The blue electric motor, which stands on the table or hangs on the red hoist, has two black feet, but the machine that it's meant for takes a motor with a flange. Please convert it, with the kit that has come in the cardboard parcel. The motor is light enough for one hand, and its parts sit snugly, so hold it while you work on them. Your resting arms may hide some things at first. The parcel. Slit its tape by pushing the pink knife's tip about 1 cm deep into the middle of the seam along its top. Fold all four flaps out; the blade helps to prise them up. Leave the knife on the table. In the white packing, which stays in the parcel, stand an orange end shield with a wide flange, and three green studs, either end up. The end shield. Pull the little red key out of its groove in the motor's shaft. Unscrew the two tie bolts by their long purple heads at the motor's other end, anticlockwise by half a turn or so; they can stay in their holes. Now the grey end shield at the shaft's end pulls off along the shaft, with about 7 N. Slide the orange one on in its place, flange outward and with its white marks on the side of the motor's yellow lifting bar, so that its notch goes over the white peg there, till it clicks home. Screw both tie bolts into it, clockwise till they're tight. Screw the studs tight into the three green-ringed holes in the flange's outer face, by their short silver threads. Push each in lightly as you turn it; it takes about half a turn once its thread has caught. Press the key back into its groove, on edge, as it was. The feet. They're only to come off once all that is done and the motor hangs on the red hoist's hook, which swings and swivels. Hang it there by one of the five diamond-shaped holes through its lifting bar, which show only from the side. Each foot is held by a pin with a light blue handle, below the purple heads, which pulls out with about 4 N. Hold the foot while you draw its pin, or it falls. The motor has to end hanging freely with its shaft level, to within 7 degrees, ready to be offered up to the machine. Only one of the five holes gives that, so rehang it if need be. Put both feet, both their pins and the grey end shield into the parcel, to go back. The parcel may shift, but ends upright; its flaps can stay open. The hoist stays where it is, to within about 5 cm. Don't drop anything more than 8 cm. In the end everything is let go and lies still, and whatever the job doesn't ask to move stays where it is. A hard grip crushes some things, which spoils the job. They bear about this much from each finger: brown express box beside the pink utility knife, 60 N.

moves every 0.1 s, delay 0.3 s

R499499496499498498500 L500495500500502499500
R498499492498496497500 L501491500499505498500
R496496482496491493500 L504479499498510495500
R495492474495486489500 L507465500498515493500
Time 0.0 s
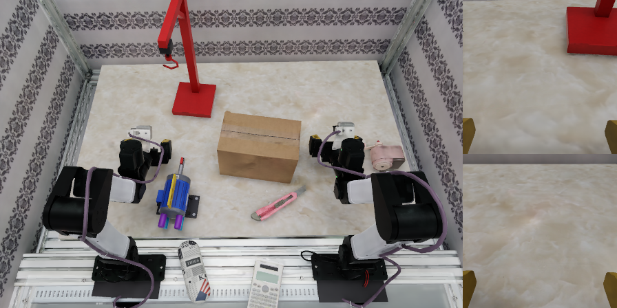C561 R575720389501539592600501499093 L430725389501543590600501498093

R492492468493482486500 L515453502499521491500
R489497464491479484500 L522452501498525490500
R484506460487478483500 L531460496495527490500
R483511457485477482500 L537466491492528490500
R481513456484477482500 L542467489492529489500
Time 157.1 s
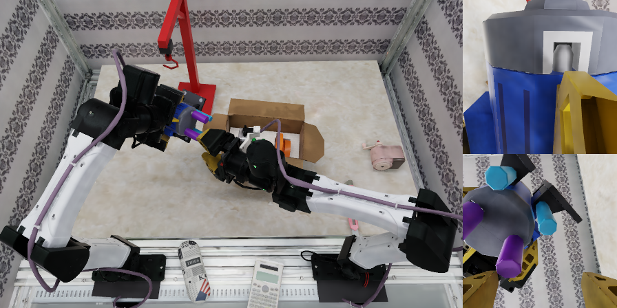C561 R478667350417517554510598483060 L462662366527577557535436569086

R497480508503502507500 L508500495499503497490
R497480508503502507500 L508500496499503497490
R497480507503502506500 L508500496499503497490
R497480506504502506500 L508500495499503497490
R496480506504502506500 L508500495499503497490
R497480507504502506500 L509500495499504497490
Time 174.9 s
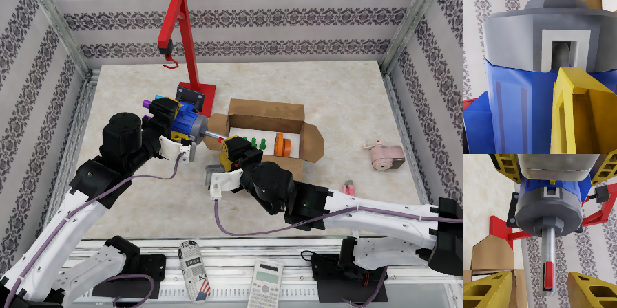C561 R491665348440517578515407532039 L463662365544537582483593467086

R494492504501497504500 L501495501
R496492502501498504500 L501495501
R497491502501498504500 L501495501
R498493502501498504500 L501495501
R498493502501498504500 L501495501
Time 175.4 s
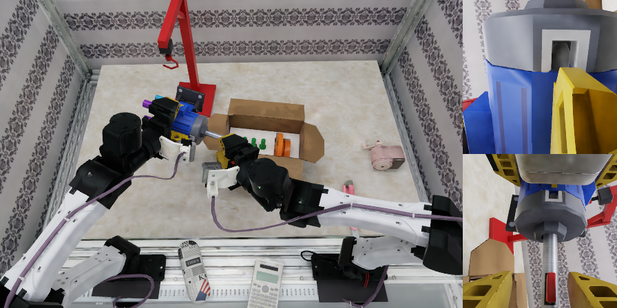C561 R489665350439517578516407532039 L463662365544537582483593467086

R498494502501498503500 L501495501
R498497501 L501495501
L501495501
L501495501
L501495501
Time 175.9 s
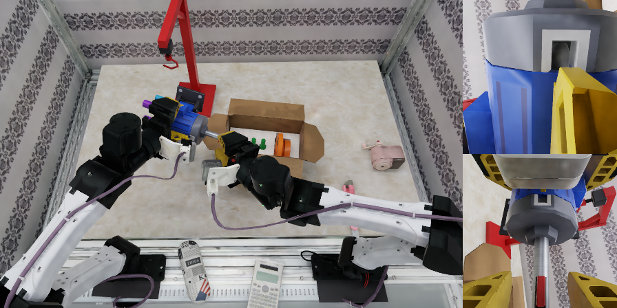C561 R489663350438514577518407532039 L463662365544537582483593467086

R501502501 L500495501
R501502501 L500495502
R501502500 L500495502
R501502500 L500495502
R501502500 L500495502
R501502500 L500495502
R501502500 L500495501
R501502500 L501495501
R500502500 L501495501
R500502500 L501495501
R501502500 L500495501
R500502500 L501495501
R500502500 L501495501
R501502500 L501495501
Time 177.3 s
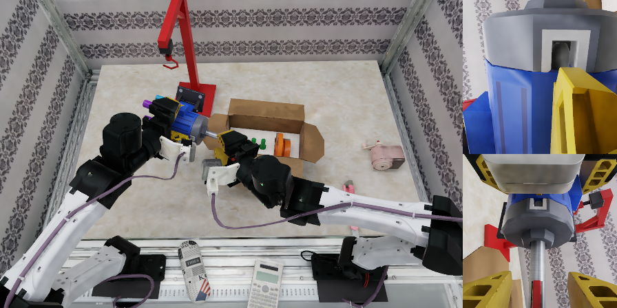C561 R488663350437513576519407532039 L463662365544537582483593467086

R501503500 L500495502
R501503501 L500495502
R502504501499501500500 L501495501
R502505502 L501495501
R502505501 L501495501
R502505501 L500495502
R501505501 L501495501
R501505501 L501495501
R501505501499501500461 L501495501
R501505500499501500461 L501495501
R501504500499501500482 L501495501
R501503500 L501496501
R501503500 L500496501
R501503500 L500496501
R500502498 L501496501
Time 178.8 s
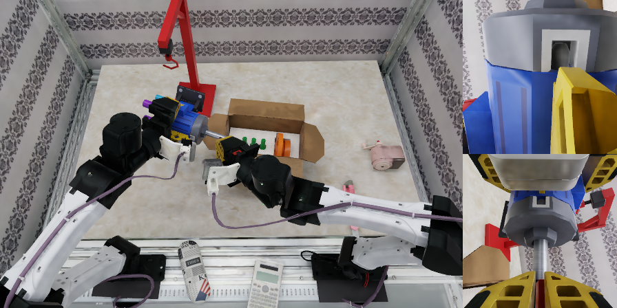C561 R489663351437513576519407532005 L463662365544537582483593467086

R499501496 L501496501
R498499492 L501496501
R497498490 L501496501
R501497485 L501496501
R504496481 L500496501
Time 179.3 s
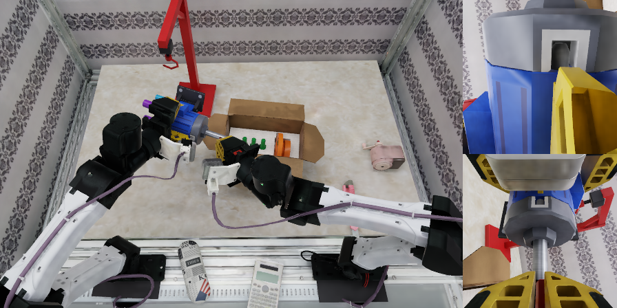C561 R489663351437513577520408532005 L463662365544537582483593467086

R519495481499500500496 L500496501
R536492484498502502496 L500496501
R535489490499503503496 L500496501
R536487496498505505496 L500496501
R538493501497506505496 L500496501
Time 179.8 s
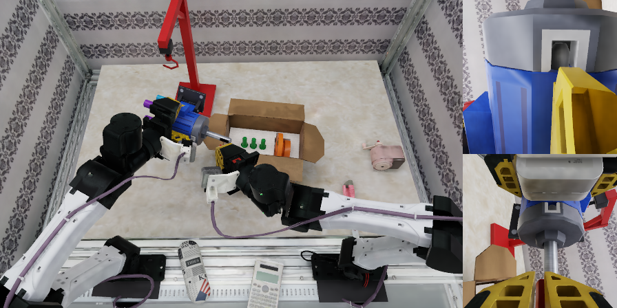C561 R490665346438515577519408533005 L464662365545537581483593467086

R545498504495507504496 L500496501
R539495504496506504496 L500496501
R539494505496506505496 L500496501
R540500505495505505496 L500496501
R545504507494506505496 L500496501
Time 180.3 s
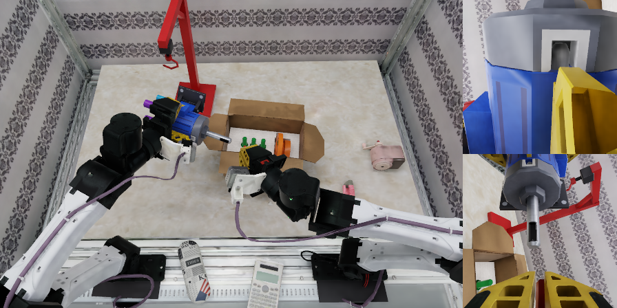C561 R505662345442513580528410534005 L464662365545537581483593467086

R535502503495503505496 L500496501
R532502502495502505496 L500496501
R532507503494501505496 L500496501
R539509505494503506496 L501496501
R529506501495501506496 L501496502
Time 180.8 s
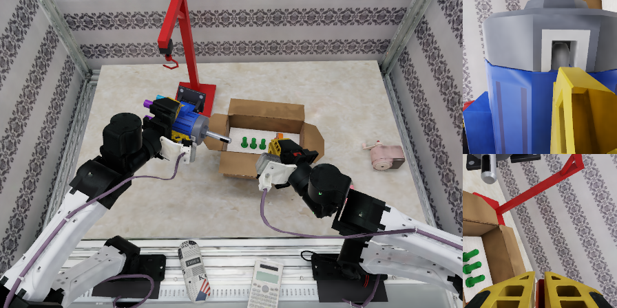C561 R521661349451512586540415534005 L464662365545537581483593467086

R525507500495500506496 L501496502
R526510502494499507496 L501496502
R534513506493502507496 L501496501
R523510502495499506496 L501496501
R518509500495497507496 L501496502
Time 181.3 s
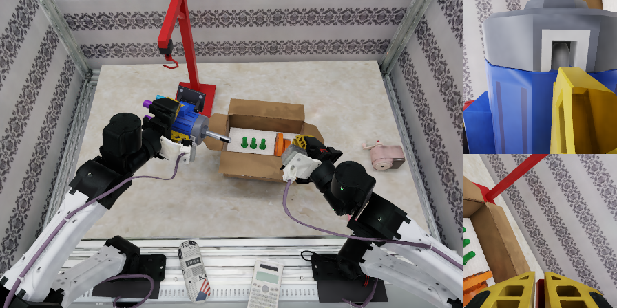C561 R536663353459512590550420534005 L464662365545537582483593467086

R518512502495497508496 L501496502
R526516507494500509496 L501496501
R516511503495498507496 L501496501
R511510503496496509496 L501496501
R512510505497497510496 L501496502
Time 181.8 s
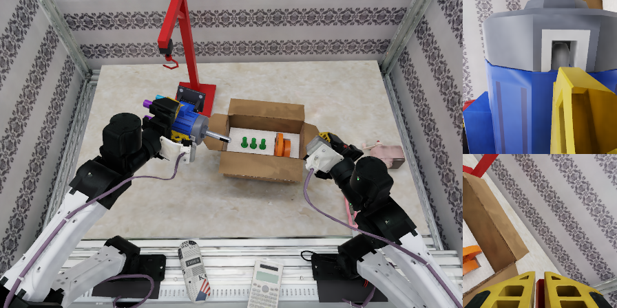C561 R550668358467515593560427533005 L464662365544537582483593467086

R520516511496500510496 L501496502
R512507509499499508496 L501496501
R508504511501498509496 L501496501
R510504514502499510496 L501496501
R517509518501502511496 L500496502
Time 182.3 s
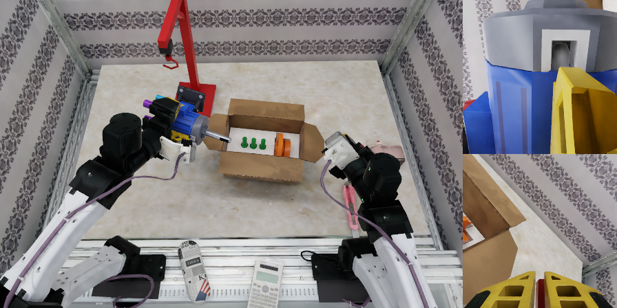C561 R565679363477524594571438533005 L464662365544537582483593467086

R512504515501501508496 L500496502
R509503516502501508496 L501496501
R510503518503502509496 L501496501
R515510522502505510496 L501496501
R511506517503503508496 L501496501
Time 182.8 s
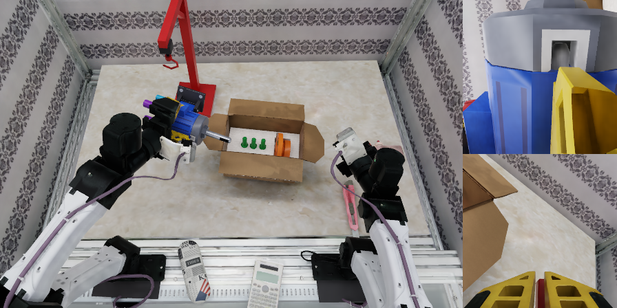C561 R573690369482530594580450532005 L464662365544537582483593467086

R509504518504503508496 L501496501
R509503521505504508496 L501496501
R512508526503506509496 L501496501
R512514527501508510496 L501496501
R512517527501510511496 L501496501
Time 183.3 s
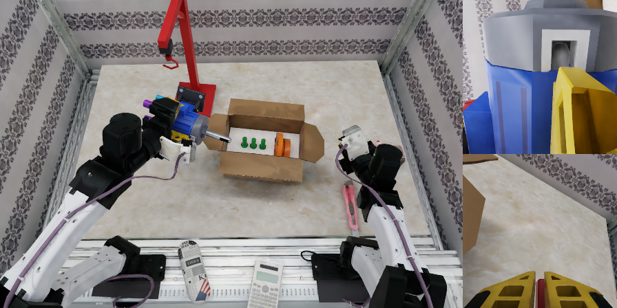C561 R579701375487536593588462527005 L464662365544537582483593467086

R512509527503511509496 L501497502
R509511528503512510496 L501497501
R507512530502513510496 L500497502
R504507530503512509496 L500497502
R500501531504511508496 L501497501
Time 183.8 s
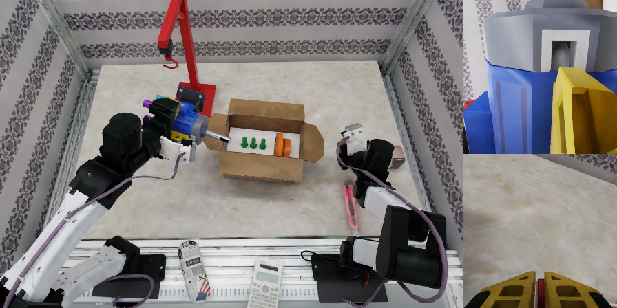C561 R583716382492544589596478520005 L464662365545537582483593467086

R499492533506510507496 L501497501
R498490532507509506496 L501497501
R498491528506507505496 L501497501
R498491524505506504496 L501497501
R498486522506504502496 L501497501
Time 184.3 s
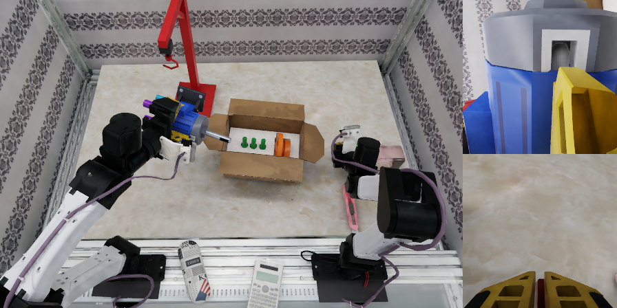C561 R584728388499552585599492506005 L464662365545537582483593467086

R497485521506503501496 L500496502
R496487520506502501496 L501497501
R495490520505502501496 L501497501
R494491520505502502496 L501496501
R494490520505502502496 L501497501
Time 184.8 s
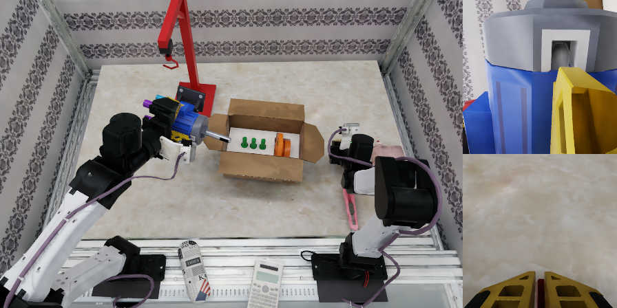C561 R584731391503554584600497499005 L464662365545537582483593467086

R495488520505502501496 L501497501
R496485518506501500496 L501497501
R497484517506500499496 L500497502
R497485515506499499496 L500497502
R497485515506499498496 L500496501
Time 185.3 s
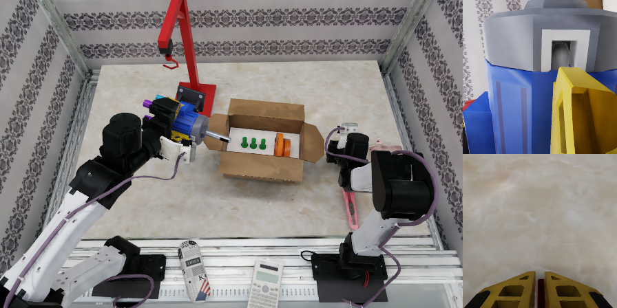C561 R583734392504555583600501495005 L464662365545537582483593467086

R496485515506499498496 L501497501
R497486513505499498496 L501497501
R498491508503499499496 L501497501
R500496503 L501496501
L501496501
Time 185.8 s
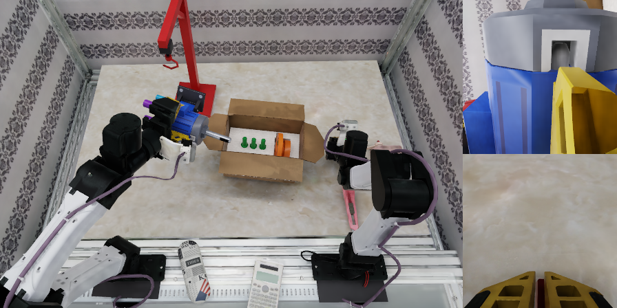C561 R583732395504553585600501494005 L464662365545537582483593467086

L501496501
L501497501
R500503500 L501496501
R500506500 L501497501
R500506500 L501496501
R500508500 L500497502
R500508500 L500496502
R500507500 L501497501
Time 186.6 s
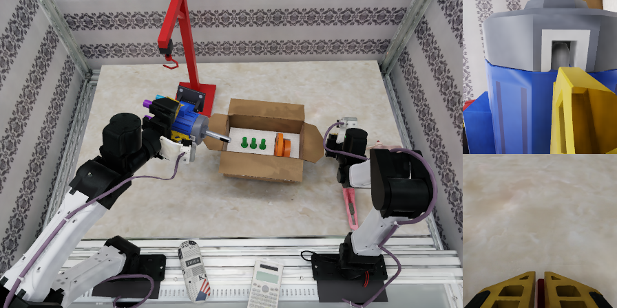C561 R582731396504551586600501495005 L464662365545537582483593467086

R500508499 L501497501
R500508499 L501496501
R500509498 L500496501
R500511498 L501497501
R500511497 L501496501
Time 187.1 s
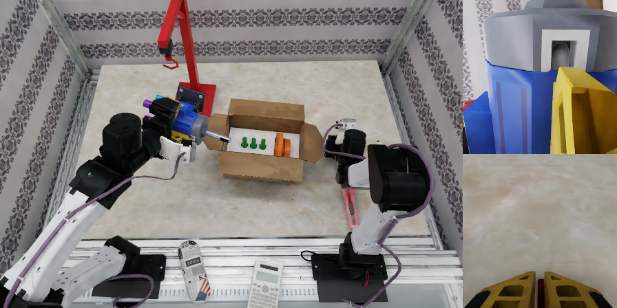C561 R582733397504551586600501495005 L464662365544537582483593467086

R500510497 L501496501
R500510496 L500496501
R500511496 L500496501
R500510495 L501496501
R500510494 L501496501
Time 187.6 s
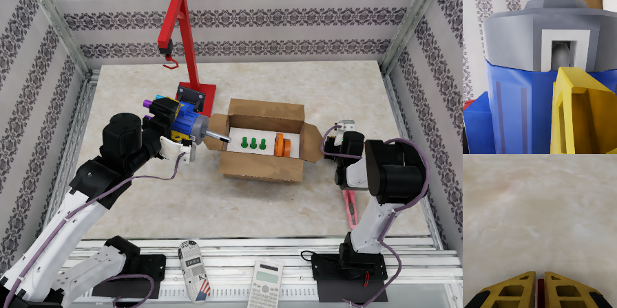C561 R582736398504551586600501495005 L464662365544537582483593467086

R500511492 L501496501
R500511492497500500496 L500496501
R500511492497500500496 L501496501
R500511491497500500496 L501496501
R500511491496500500496 L501496501
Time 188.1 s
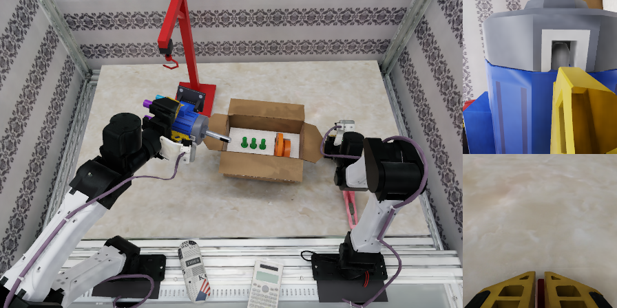C561 R582736399504549587600501495005 L464662365544537582483593467086

R500511491496500500496 L500496501
R500511492496500500496 L500496501
R500510493495500500496 L501496501
R500510493495500500496 L501497501
R500510494495500500496 L501497501
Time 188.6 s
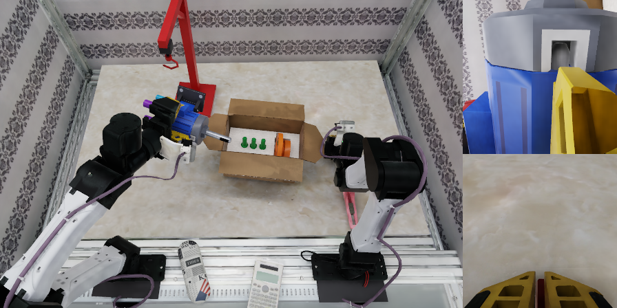C561 R582736399504547588600501495005 L464662365544537582483593467086

R500500500500500500496 L500497501
L500497501
L500497501
L501497501
R500500500500500500520 L501497501
R500500500500500500520 L501497501
R500499501500500500516 L500497501
R500491506503500500500 L500497501
R500490506504500500500 L501497501
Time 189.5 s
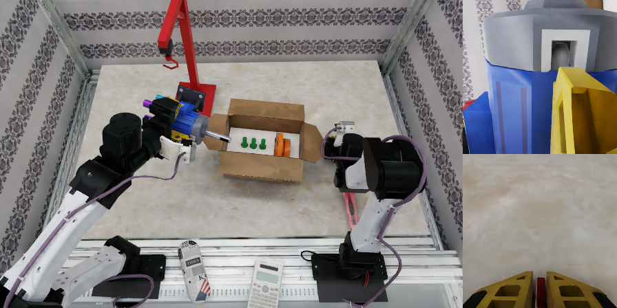C561 R582737397504549587600501495016 L464662365545537582483593467086

R500490506504500500500 L501497501
R500483503504500500500 L501497501
R500476500504500500500 L500497501
R500469496504500500500 L500497501
R500464493504500500500 L501497501
R500472492 L501497501
R501482493501499499500 L501497501
R504478491503495497500 L500497501
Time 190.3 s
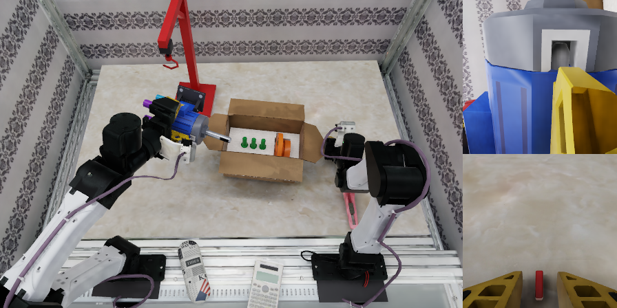C561 R582733396504548587600501495024 L464662365545537582483593467086

R507466489506492495500 L500497501
R508445487511487493500 L500497501
R507431486515483491500 L501497501
R498433482515479489500 L501497501
R489442478514477489500 L501497501
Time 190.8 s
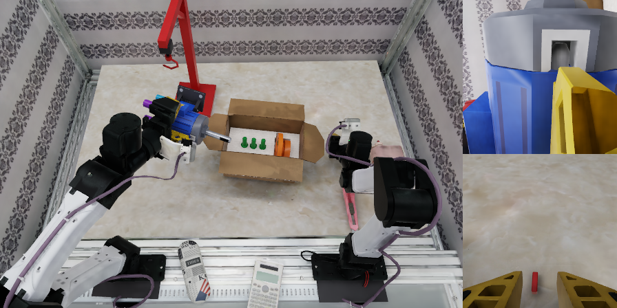C561 R584723394504545589600497497024 L464662365545537582483593467086

R479452475512476488500 L500497501
R473457473512475488500 L500497501
R467461471513475488500 L501497501
R463464471513476489500 L501497501
R460471471513477489500 L501497501
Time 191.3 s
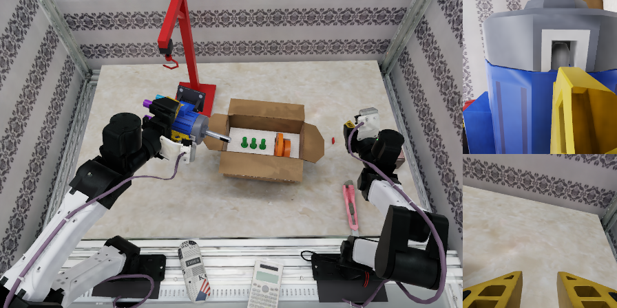C561 R586697388491525596597481514024 L464662365545537582483593467086

R459475472512479490500 L500497501
R465483477510482492500 L500497501
R461485477510482492511 L500497501
R459486476510483492511 L501497501
R460487477510484492506 L501497501
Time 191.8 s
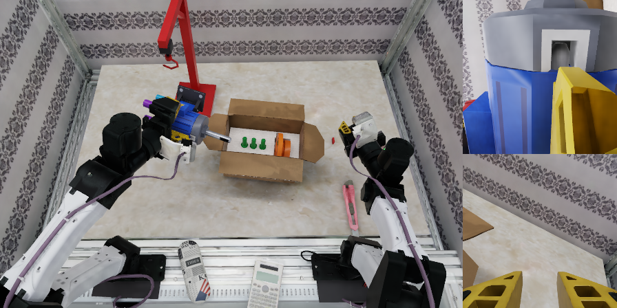C561 R575683379472511595588464530024 L464662365545537582483593467086

R459486477511484492508 L501497501
R459489477511485492508 L500497501
R460491478510486493500 L500497501
R461490478511487493508 L501497501
R462490480512489493508 L501497501
